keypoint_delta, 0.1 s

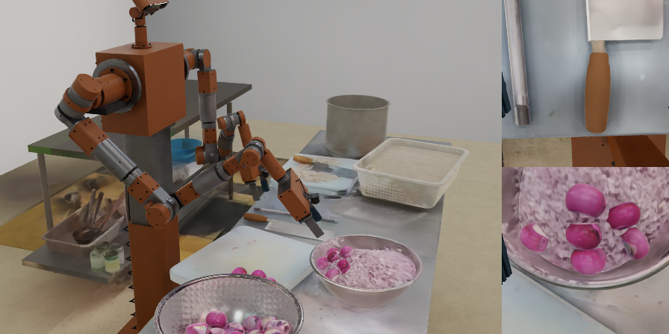R 187 713 1482, 60 80 -2, -6 2 -100, 88. L 37 817 1968, 25 96 -11, -37 -1 -93, 87. Camera 933, 0 34 94, 100 0 0

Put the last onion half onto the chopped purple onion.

R499502494502500503499500494 L500500500498500496502500504
